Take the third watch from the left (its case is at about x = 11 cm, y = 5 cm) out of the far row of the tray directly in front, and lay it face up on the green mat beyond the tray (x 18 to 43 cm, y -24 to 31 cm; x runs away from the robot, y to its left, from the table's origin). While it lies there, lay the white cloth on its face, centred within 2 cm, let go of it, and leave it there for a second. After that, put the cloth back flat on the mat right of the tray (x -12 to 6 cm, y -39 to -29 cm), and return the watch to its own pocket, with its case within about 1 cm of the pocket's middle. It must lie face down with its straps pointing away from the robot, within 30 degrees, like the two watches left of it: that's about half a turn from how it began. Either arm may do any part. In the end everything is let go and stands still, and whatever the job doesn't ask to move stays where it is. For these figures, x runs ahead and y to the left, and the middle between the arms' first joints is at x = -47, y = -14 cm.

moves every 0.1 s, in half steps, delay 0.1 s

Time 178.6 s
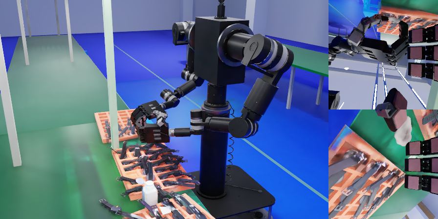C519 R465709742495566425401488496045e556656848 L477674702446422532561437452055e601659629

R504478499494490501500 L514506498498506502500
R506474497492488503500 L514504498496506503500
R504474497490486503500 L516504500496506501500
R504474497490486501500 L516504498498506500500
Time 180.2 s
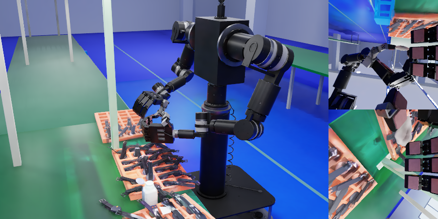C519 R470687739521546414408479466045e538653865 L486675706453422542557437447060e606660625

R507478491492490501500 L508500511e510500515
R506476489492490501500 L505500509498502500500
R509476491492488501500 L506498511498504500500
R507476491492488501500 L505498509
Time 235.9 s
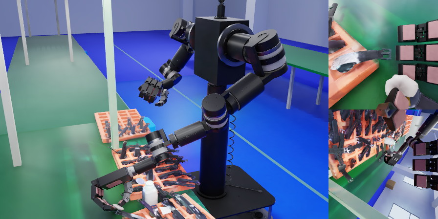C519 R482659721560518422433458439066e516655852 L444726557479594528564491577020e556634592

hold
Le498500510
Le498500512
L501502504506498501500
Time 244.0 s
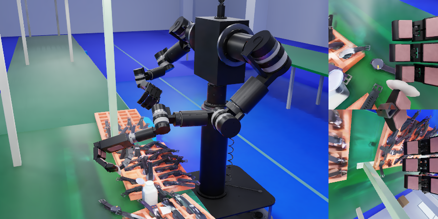C519 R473677751558563448453474416046e502639878 L440697590479591536575491566008e566644620

R496508513505498503500 L500498528502504502500
R496508513507498503500 L502498528
R496506513507498503500 L502496528500504500500
R496508515505498503500 L500498528
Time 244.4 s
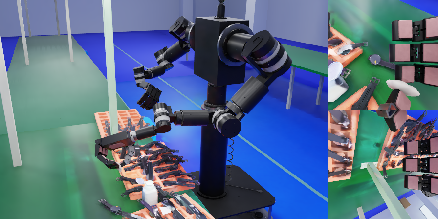C519 R472679754557567452455477414045e501638879 L441697596479590537577491564008e567645623

R496508513505498505500 L500498528502504502500
R497506509 L501498518
R497504509504500501500 L502500516500502500500
R496506513505500503500 L502498524500504500500
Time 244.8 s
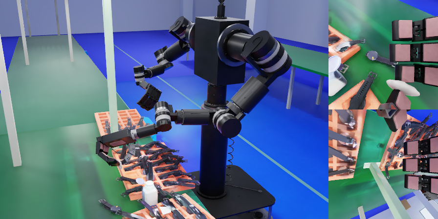C519 R472680756556569454456478413045e500637881 L441696600479590539578491562008e568646625

R496508513505498503500 L502498528
R496508513507498503500 L504498528500504500500
R496508513507498503500 L504498528502504502500
R496508513505498503500 L502498528502504502500
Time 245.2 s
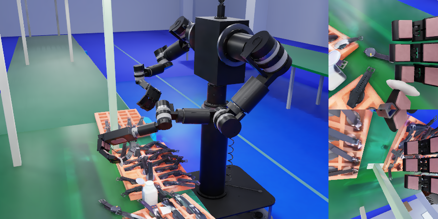C519 R471682759554573458458481411045e499635882 L441696607480589540580491560008e569646627

R496508513505498505500 L502500528
R496508515505498503500 L502498528500504500500
R497504509 L503498518
L504500516
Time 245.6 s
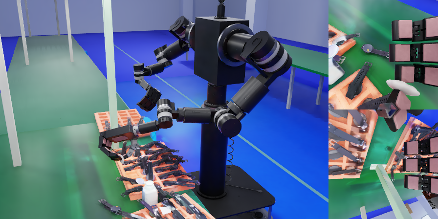C519 R470683762553575461459482410045e499634883 L442695612481589541581491557008e570647629

L506500523500504502500
L504500528
L506500527502504500500
L506500529
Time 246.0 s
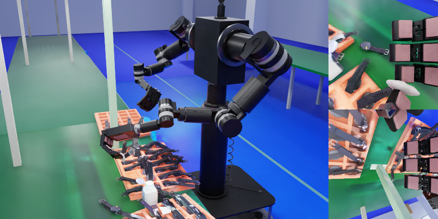C519 R470683762553575461459482410045e499634883 L443695617482589542583491555008e572648631

L504500526502504500500
L504500528e508506499
L506500527500504502500
L504500516
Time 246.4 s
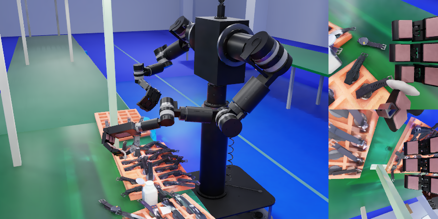C519 R470683762553575461459482410045e499634883 L444695623482588543585491553008e573648632

L504500516500502500500
L506500523500504500500
L506500527
L506500527502504500500
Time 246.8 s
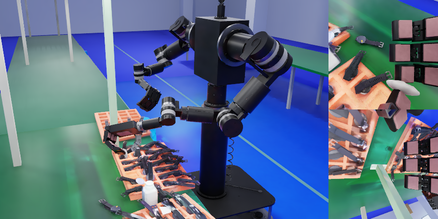C519 R470683762553575461459482410045e499634883 L445695628483588544586491551008e575649633

L504500528
L504500526500504500500
L506500527500504502500
L506498527502504502500
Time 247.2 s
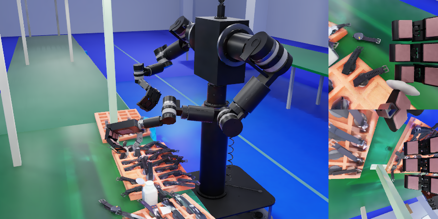C519 R470683762553575461459482410045e499634883 L446695633484588545587491548008e576649635

L505500519
L503500518500502500500
L506500523500504500500
L506500527e507506495
